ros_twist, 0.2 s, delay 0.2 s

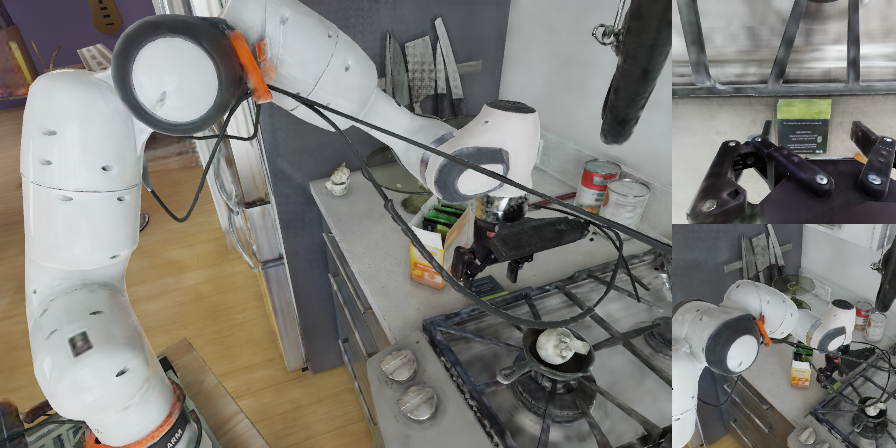R 587 -213 26, -1 -2 -100, -90 43 0, 85. Camera 38 -491 576, 50 67 -55, 75 -65 -10

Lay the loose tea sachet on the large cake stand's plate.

twist: {linear: {x: 0.000, y: -0.001, z: -0.028}, angular: {x: 0.00, y: 0.00, z: 0.00}}
gripper: {position: 0.085}
